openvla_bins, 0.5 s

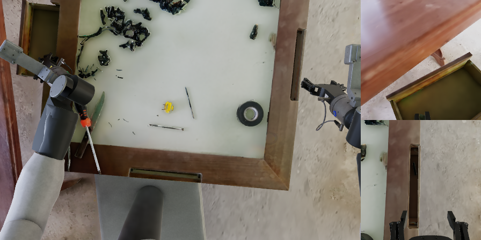R 388 -102 878, 1 -44 90, 99 10 3, 70. L -418 -171 943, -60 -39 70, 55 -84 0, 10. Camera 965, 3 2 -100

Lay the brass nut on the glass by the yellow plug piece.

128 128 128 128 128 128 255 140 137 113 128 127 128 0
